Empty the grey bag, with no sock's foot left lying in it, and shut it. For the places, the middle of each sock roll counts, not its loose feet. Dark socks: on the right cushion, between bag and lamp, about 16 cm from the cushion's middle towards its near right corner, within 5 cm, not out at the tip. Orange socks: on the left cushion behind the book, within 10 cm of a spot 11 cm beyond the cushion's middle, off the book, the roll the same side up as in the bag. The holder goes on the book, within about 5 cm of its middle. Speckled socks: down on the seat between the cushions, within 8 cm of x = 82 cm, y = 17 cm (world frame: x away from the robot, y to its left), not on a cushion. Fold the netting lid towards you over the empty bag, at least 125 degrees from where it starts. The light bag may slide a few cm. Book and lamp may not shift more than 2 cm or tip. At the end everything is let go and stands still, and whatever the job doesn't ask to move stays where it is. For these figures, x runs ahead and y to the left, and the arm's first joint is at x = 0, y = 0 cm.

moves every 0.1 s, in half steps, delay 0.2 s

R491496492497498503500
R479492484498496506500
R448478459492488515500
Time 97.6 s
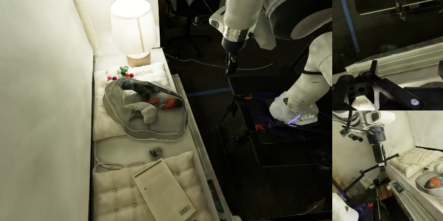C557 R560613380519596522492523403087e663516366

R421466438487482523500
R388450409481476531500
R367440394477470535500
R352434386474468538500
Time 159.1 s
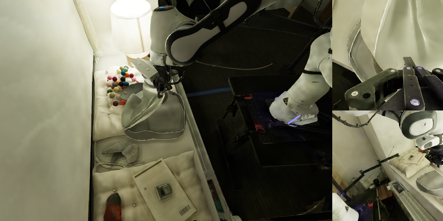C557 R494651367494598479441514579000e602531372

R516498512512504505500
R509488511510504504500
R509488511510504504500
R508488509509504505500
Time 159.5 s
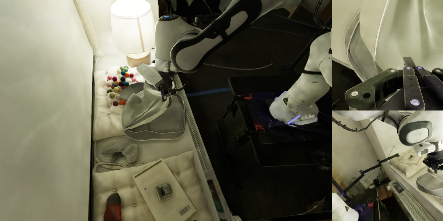C557 R496655367494598480441513580000e602531371

R508488509509504505500
R508488507507502504500
R505488504
R502492501
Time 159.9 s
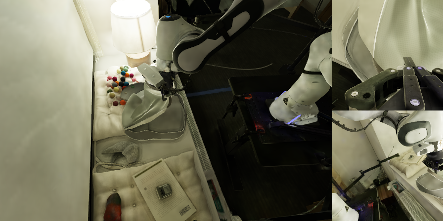C557 R497654368493598483442510581000e603530371

hold
hold
R496504502
R496504502
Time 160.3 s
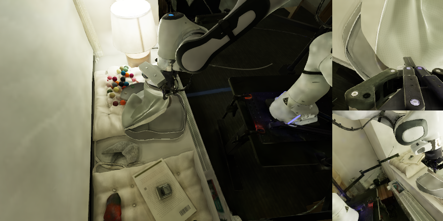C557 R498653368492598484442508581000e605529370

R497504500
R496504499
R496504499
R496504499
R496504499
R496504499
R494492500
R493480499
R493450499
R496420499
R511386499500500497540
R527360500498502496540
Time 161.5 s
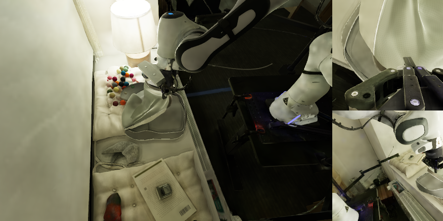C557 R496650368491598485442507581000e606528370

R547342501498502496540
R562334502498502496540
R568348501500500497540
R568364501500500497540
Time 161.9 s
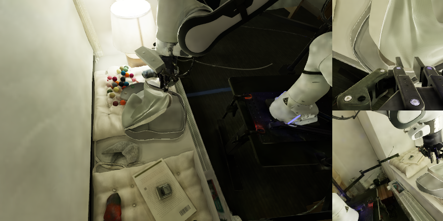C557 R498630368491598484442507581031e615523370

R561402500498500496540
R551434500500502494537
R540466500500502494528
R530486500500502494518
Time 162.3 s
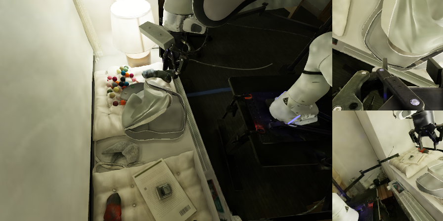C557 R503612369490598484442507581069e625519370

R525496498500500494508
R523498499
R523496499
R521494497
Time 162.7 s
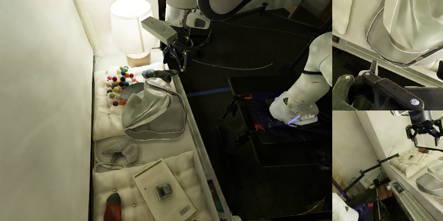C557 R505611369491598485442507581087e627518369

R517492499
R514492499
R508494499
R506498500
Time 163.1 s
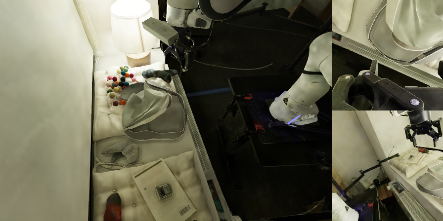C557 R507611369493599485442508581087e628518369

hold
hold
hold
hold
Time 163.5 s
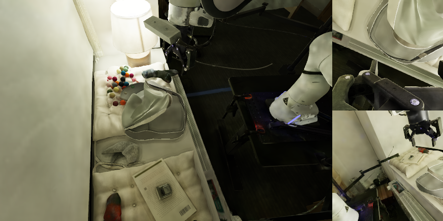C557 R508611369493599484442508581087e629518369

R496500502
R496500502
R494500500
R496500499
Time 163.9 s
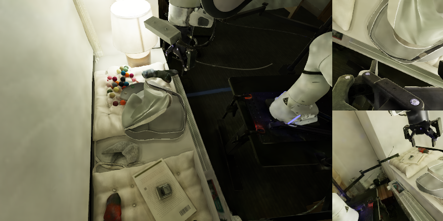C557 R508611369493599484442509581087e629518369

R496500499
R496500499
R496500499
R496500499
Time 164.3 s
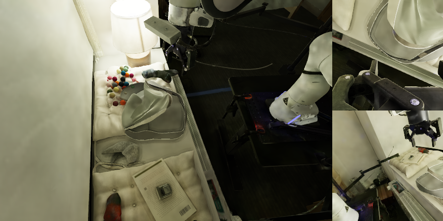C557 R508611369493599484442509581087e629518369

R496500499
R496500502
R496500502
R496500502
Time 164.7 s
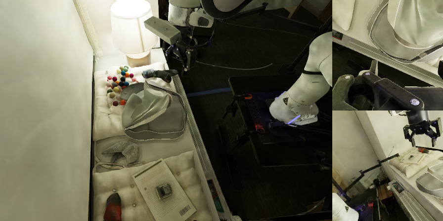C557 R508611369493599484442509581087e629518369

R496500502
R496500502
done
